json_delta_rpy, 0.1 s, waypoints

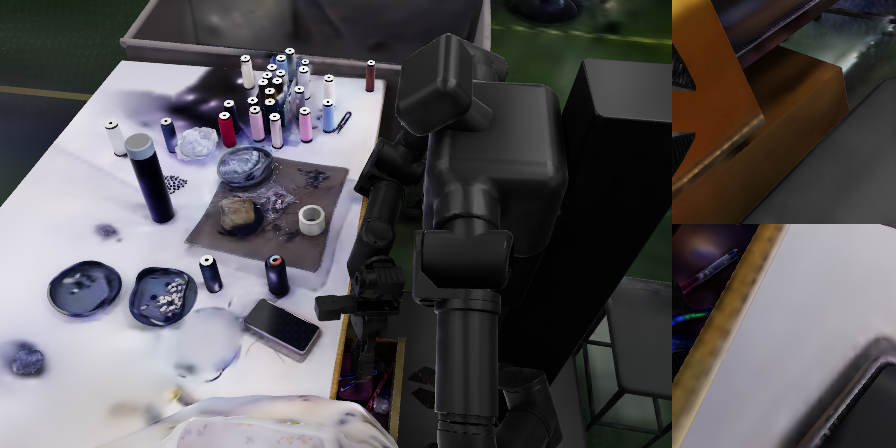R 150 197 162, 6 38 -92, 39 -86 -33, 26. L 17 185 117, 63 -40 -67, -36 61 -71, 30. Camera 114 755 1325, 10 -64 -76, -99 -16 0

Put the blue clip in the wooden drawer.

{"right": {"position": {"x": -0.5, "y": 2.9, "z": -3.4}, "rotation": {"roll": -0.3, "pitch": -0.1, "yaw": 0.0}, "grip": 0.37}, "left": {"position": {"x": -0.4, "y": 0.0, "z": 0.0}, "rotation": {"roll": 0.2, "pitch": 0.4, "yaw": -0.4}}}
